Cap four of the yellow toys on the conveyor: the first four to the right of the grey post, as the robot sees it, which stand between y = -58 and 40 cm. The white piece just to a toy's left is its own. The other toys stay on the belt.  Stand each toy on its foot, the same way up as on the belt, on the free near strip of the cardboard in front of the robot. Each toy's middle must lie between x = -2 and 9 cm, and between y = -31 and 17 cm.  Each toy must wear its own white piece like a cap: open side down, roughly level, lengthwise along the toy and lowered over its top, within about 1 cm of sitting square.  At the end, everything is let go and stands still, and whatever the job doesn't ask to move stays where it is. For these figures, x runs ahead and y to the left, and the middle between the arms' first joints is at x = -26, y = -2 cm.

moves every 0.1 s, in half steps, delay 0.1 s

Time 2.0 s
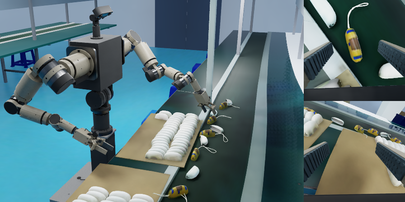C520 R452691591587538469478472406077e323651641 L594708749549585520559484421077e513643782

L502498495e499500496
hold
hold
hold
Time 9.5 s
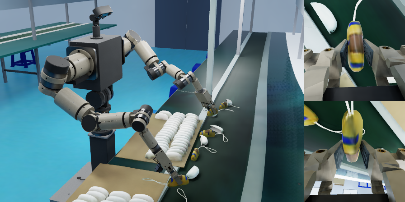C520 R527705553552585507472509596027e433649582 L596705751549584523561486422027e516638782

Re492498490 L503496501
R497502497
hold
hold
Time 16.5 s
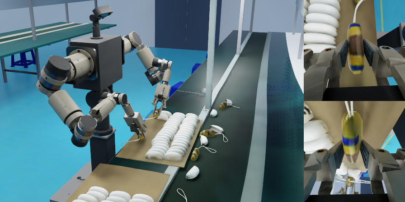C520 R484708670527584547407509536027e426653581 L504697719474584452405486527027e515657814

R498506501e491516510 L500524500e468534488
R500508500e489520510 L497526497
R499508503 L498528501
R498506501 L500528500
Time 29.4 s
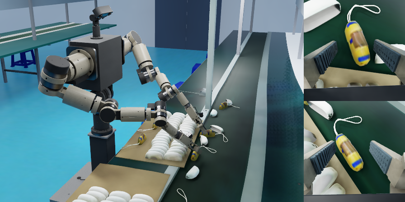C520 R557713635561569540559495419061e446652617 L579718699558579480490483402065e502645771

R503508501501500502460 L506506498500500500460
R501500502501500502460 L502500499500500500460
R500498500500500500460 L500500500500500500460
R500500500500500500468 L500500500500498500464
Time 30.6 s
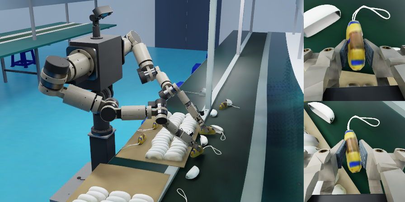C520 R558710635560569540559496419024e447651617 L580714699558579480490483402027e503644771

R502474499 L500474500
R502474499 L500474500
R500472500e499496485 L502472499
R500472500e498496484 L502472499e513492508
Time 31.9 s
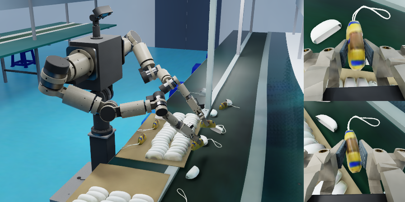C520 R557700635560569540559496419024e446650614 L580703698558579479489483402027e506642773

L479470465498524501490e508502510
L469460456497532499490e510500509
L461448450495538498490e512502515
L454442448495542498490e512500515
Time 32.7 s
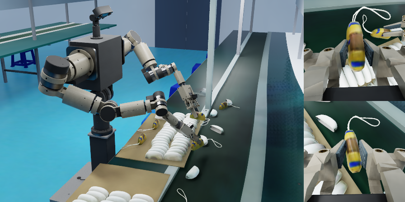C520 R557700635560569540559496419024e446650614 L560680677538574444434480428027e511643779

L418422468491552482490e514500521
L420426478491548482490e512498517
L424434485491546482490e510500516
L429442491492540484490e508500512
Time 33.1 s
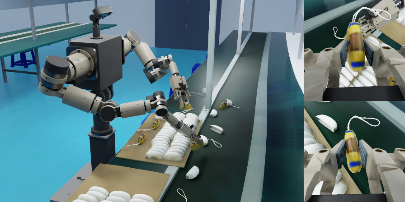C520 R557700635560569540559496419024e446650614 L542663670522565428409487461027e514643783

L442452497493532486490e507500513
L455466499494524489490e505500509
L475482501497512492490e504500505
L492494501e501500502
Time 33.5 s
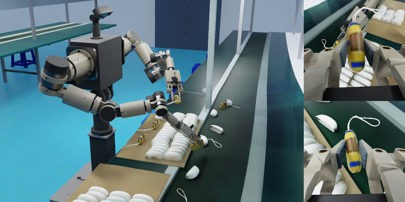C520 R557700635560569540559496419024e446650614 L531655670511560421402495482027e515643785

hold
hold
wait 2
L493514505503504501490e499504503
L476552515511514502490e497512510
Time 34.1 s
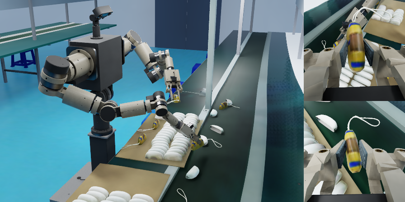C520 R557700635560569540559496419024e446650614 L530655670511560421401496484027e515644786

L453598529520524503490e495522517
L431628544525532504490e492532524
L412640557525540506490e489538527
L401638567523544511490e487538528
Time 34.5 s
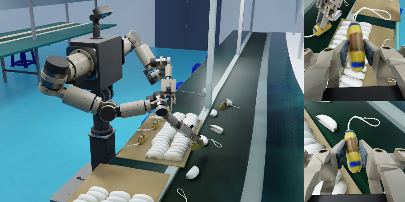C520 R557700635560569540559496419024e446650614 L517677677493572431400495505027e514649789

L400622572519542512490e487536528
L408598569515538512490e487530524
L425570557510530511490e490522519
L456540533506516506490e493514511
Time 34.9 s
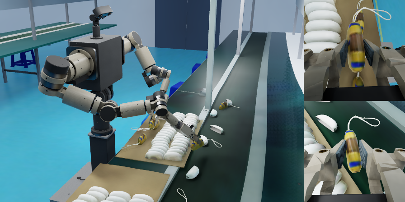C520 R557700635560569540559496419024e446650614 L496702692467579448407484534027e511656795

L483514512503506503490e497506503
L497502503
hold
hold
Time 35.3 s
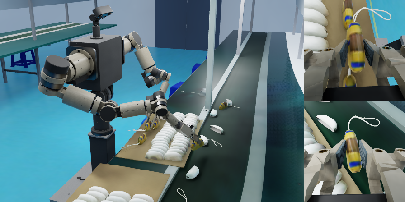C520 R558700635560569540559496419024e446650614 L492705695463579451410481538027e510657796

hold
R501496496e499500496
R501490480499500496490e493504487
R501482461499502492490e485514476
R496474448499504490490e476520464
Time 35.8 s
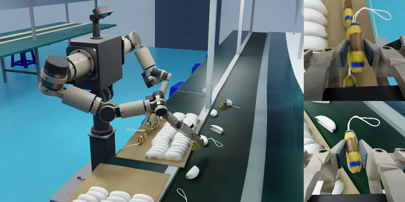C520 R558698632562568540558494419024e445651612 L492705695463579451410481538027e510657796

R489470440498504488490e469524454
R478468440497502486490e460526446
R468466446495498487490e453526440
R455470457493494487490e446524437
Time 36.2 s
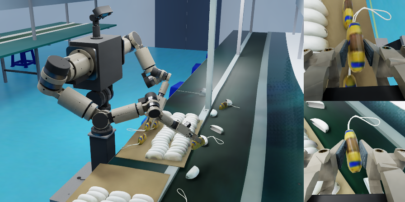C520 R554689619569561538556486419024e436657600 L492705695463579451410481538027e510657796

R439480473494490489490e437524436
R423492492493486492490e430520436
R407502512492480496490e424516436
R391516533492476501490e423508438
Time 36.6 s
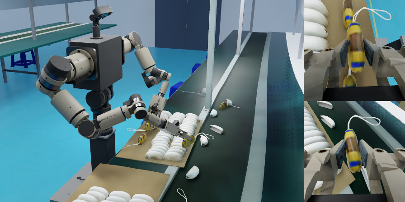C520 R540686617570559542563479425024e424660587 L492705695463579451410481538027e510657796

R378526546493474505490e420504444
R365536557495472510490e422498447
R358542561497472514490e426492454
R353542563499472515490e428488460
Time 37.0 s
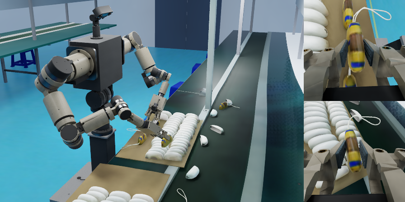C520 R508693630554564554580481443025e405660575 L492705695463579451410481538027e510657796

R360538559502474516490e437486467
R373532550502478516490e448486474
R393524538501482515490e458486479
R417516530501488510490e469490485
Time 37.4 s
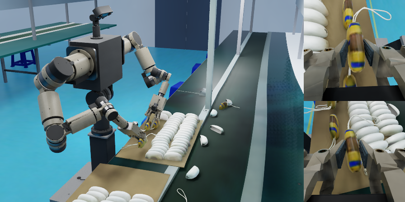C520 R483699641538569562589490456025e395658569 L492705695463579451410481538027e510657796

R453510517500494506490e480494492
R482504504e497498497
hold
hold
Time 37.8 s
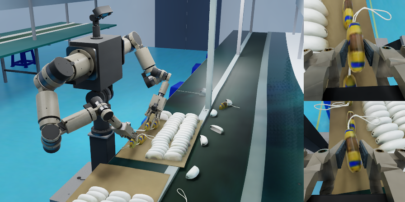C520 R474701644532570564592494460025e391657567 L492705695463579451410481538027e510657796

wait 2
R500512500 L499512498
R500522500 L499524496
R499524498 L499526496e465530491
R499522498 L499524498e457534488
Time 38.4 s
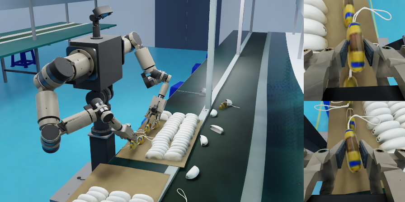C520 R474704643532570564591494460025e390657568 L492710695463579451410482539027e508659795

R498520501 L495518498
R498518501 L497516499
R500510500500500500529 L500508500500500500526
R500502500500500500529 L500502500500500500526e486510497
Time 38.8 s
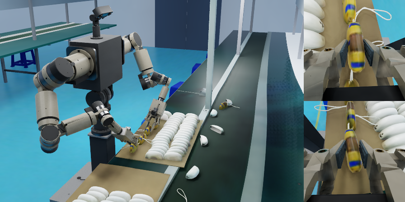C520 R474707643532570564591494460026e389658568 L492713695463579451410481538028e504663794

R500500500500498500524 L500500500500500500522e486510497
R500500500500498500507 L497500499498500501505
hold
hold
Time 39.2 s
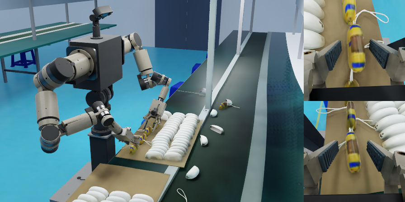C520 R474708643532570564592495461052e390658568 L492713695463579451410481539052e502664793

hold
R500488500 L500488500
R500476500 L500476500
R500472500 L499472498
R500472500e503502501 L499472498e489502487
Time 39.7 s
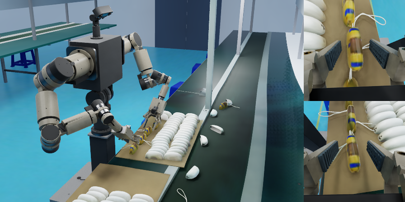C520 R473704644532570564592495461052e390658568 L492709695463579451410481539052e502663793

R502472499e503504503 L502472499e486502486
R503474501 L499474498
R502482499 L500482500
R500480500 L500482500
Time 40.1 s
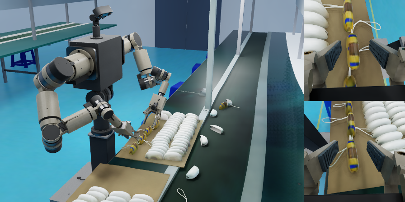C520 R474699644532570564592495461052e391657567 L492704695463579451410481539052e502663791

R500474500 L500476500
R502474499 L499472498
R502472499 L499472498
R500472500e506504504 L502472499
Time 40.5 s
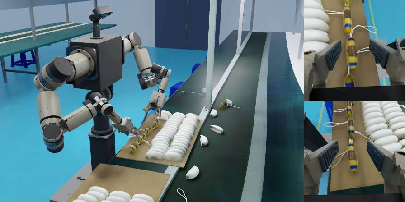C520 R474694644531570564592495461052e393656567 L492699695463579451410481539052e503661790

R500472500e506508506 L502472499
R501480502 L500482500
R502494499 L500494500
hold
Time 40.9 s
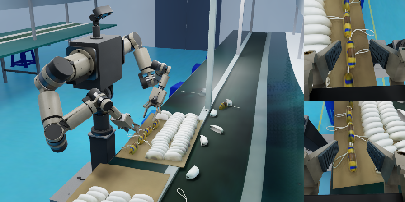C520 R474689644532570564592495461052e395657567 L492694695463579451410481539052e504659789

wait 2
L508502493500496500500e499500498
L532506478499484498500e496500495
L565512462499470498500e494502494
L593518452497458497500e492502490
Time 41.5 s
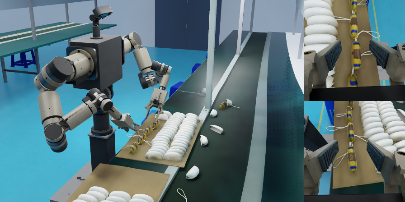C520 R474689644532570564592495461052e395657567 L498695691468579447406482530052e504659788

L620520449494448496500e488504491
L634522454494444494500e487502488
L644524463493444492500e486502486
L650522474492444488500e486502484
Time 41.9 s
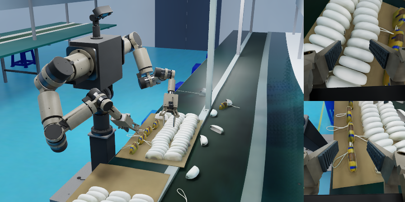C520 R474689644532570564592495461052e395657567 L526699680496577436401487490052e501660785

L641520486491448486500e484502485
L624518496491456486500e484500485
L606514500491464486500e486500484
L587512501491470486500e486500486
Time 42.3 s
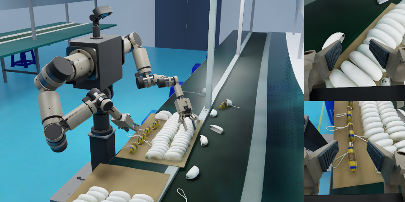C520 R474689644532570564592495461052e395657567 L556703677529570435411495455052e498660782

L565510502492478490500e487500488
L545508501495486491500e490498489
L529504498495490493500e493500492
L515504499497494497500e496500495
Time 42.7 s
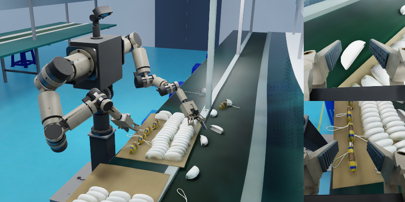C520 R474689644532570564592495461052e395657567 L570705677545563437419499442052e495660780

L504502501e499500498
hold
hold
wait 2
L500500500500500500460
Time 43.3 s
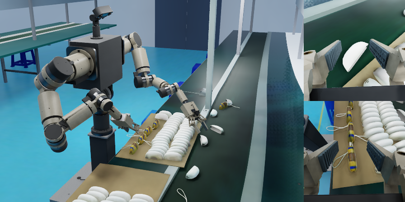C520 R474689644532570564592495461052e395657567 L571705677546562437420500440052e495660779

L500500500500500500460
L500500500500500500460
L500500500500500500479
hold
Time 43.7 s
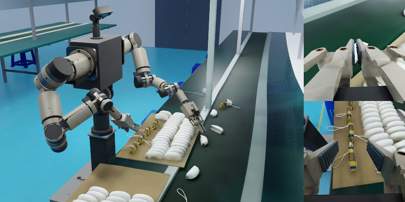C520 R474689644532570564592495461052e395657567 L571705677546562437420500440000e495660779

hold
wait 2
L500512500
L497524499
L497528499
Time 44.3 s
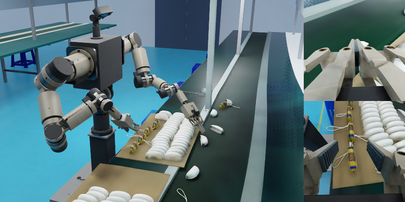C520 R474689644532570564592495461052e395657567 L571707677547562437420500440000e495660779

L500524500e520498514
L500518500e524496519
L501516504
L501510502
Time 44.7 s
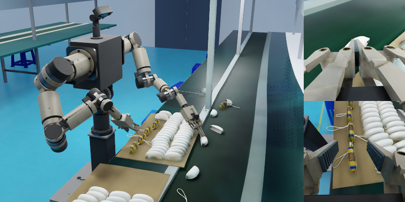C520 R474689644532570564592495461052e395657567 L571712677546562437420499440000e497659781

L500506500
hold
L500504500e519494510
L500506500e522494513
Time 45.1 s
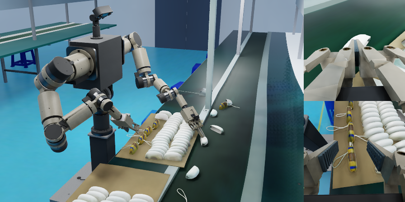C520 R474689644532570564592495461052e395657567 L571713677546562437420499440000e498659781

L501506502
L507504502
L514502503
L518502504
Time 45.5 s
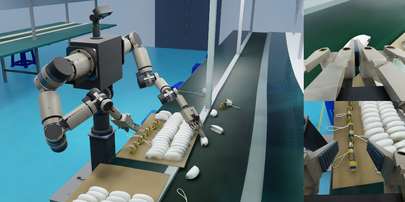C520 R474689644532570564592495461052e395657567 L572713677546562436420499441000e501658782

L518502504
L517504505e522482503
L517506505e522480503
L519504506
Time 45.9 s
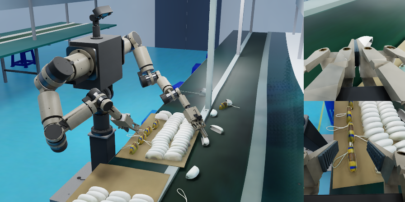C520 R474689644532570564592495461052e395657567 L575712677546562436420499441000e504654782

L519504506
L517504505
L517502505
L510492503
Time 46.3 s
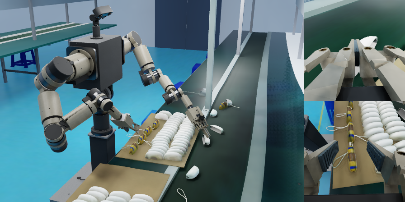C520 R474689644532570564592495461052e395657567 L579713677546562436420499441000e506651781

L503484503
L500478500502502499540
L500474500500502500540
L502472499499500498536
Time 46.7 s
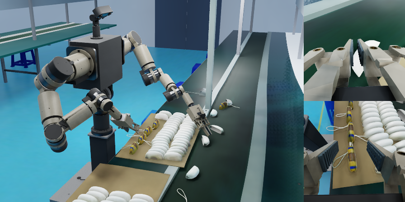C520 R474689644532570564592495461052e395657567 L580709678546563437419500441018e508650782

L500474500499500498517
L500474500
L500478500
L500488500
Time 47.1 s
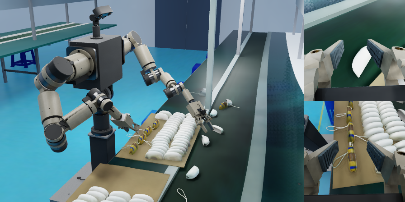C520 R474689644532570564592495461052e395657567 L580704678546562437419500441044e509650783

hold
hold
hold
L485512493499502498500e487516498
L457536486494508496500e459548504
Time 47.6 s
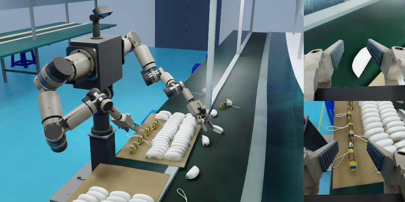C520 R474689644532570564592495461052e395657567 L580703678546562437419500441044e509651784

L452542490492508496500e454554508
L476524498e477526506
L496506499
hold
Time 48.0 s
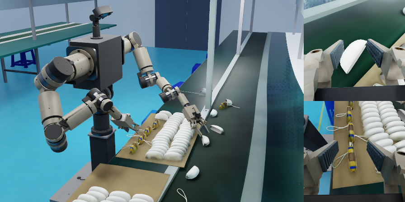C520 R474689644532570564592495461052e395657567 L573709676545559433417500444044e503658785

hold
hold
L500498500500500500460
L500498500500500500460
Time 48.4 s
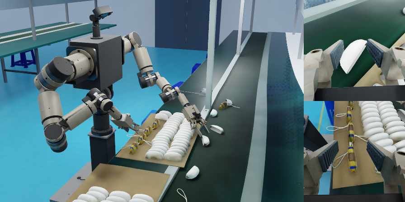C520 R474689644532570564592495461052e395657567 L573709676545559433417500444038e503658785

L500500500500500500468
L500500500500500500487
hold
hold
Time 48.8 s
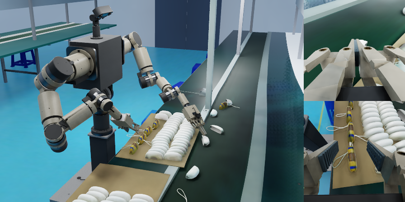C520 R474689644532570564592495461052e395657567 L573709676545559433417500444000e503658785

hold
L500508500
L500514500
L500514500
L500514500
L500510500
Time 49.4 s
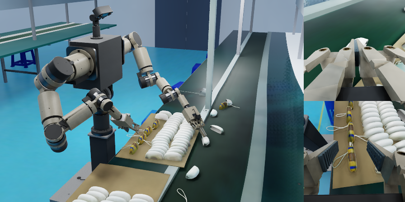C520 R474689644532570564592495461052e395657567 L573712676545558433417500444000e502658784

L500508500
L500506500e508496506
Le511496507
L501504502
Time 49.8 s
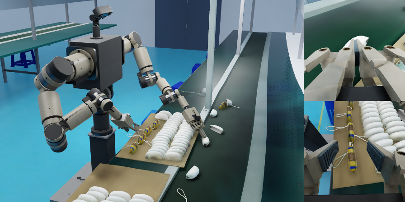C520 R474689644532570564592495461052e395657567 L573713676545558433417500444000e503657784

L500506500
L507504502
L515502505
L515502507
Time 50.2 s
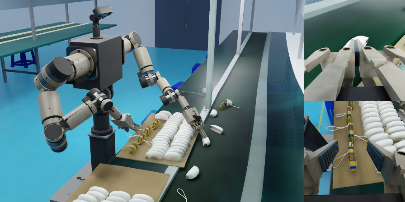C520 R474689644532570564592495461052e395657567 L574713675545558432417500444000e504656784

L515502507
L517502507
L518502508
L516502509
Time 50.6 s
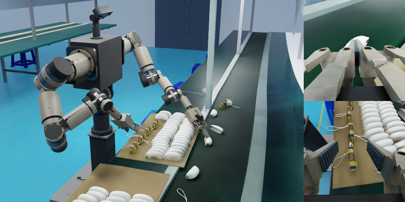C520 R474689644532570564592495461052e395657567 L578713677545558432417499444000e505654783

L515502507
L517504507
L517504507
L508494506
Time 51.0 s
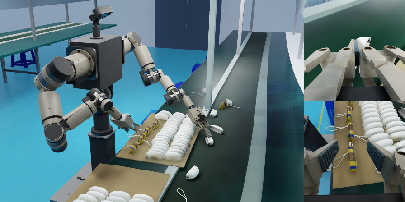C520 R474689644532570564592495461052e395657567 L581712677545558432417499444000e508652783

L501484504
L501478502500500500540
L500474500500500500540
L500474500499500498537
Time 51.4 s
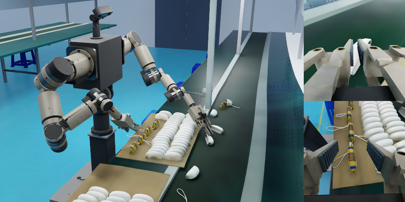C520 R474689644532570564592495461052e395657567 L582709679545559433417499444018e509651785

L500472500499500498517
L500474500
L502476499
L500488500
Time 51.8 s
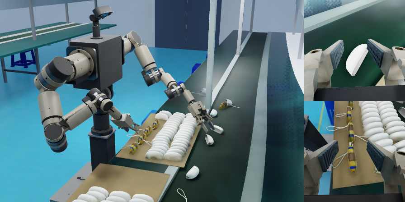C520 R474689644532570564592495461052e395657567 L582703679546558433417500444044e510651787

hold
hold
hold
L498502501505504496500e502498499
L491504503515514484500e499502503
